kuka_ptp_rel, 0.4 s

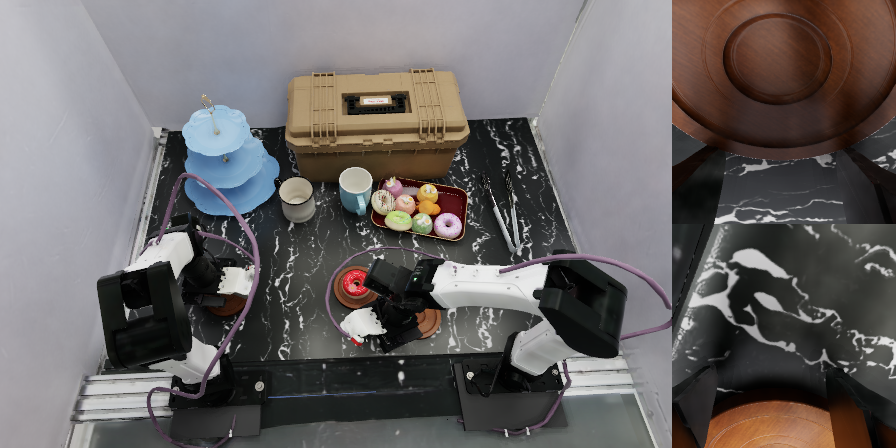R joints 62 88 45 -35 -18 -54, 107 -61 22, -18 32 -93, 88 47 -1, 58. L joints 12 87 43 -49 6 112, 223 365 18, -1 -11 -99, -99 16 -1, 60. Camera -163 50 934, 52 0 -86, -4 -100 -2

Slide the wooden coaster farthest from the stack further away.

R: PTP_REL {A1 -9.52, A2 -1.30, A3 -1.27, A4 -0.84, A5 -0.46, A6 -1.71}
R: GRIP(58.4)
L: PTP_REL {A1 -2.23, A2 0.84, A3 10.34, A4 -9.88, A5 3.70, A6 -3.57}
L: GRIP(33.7)
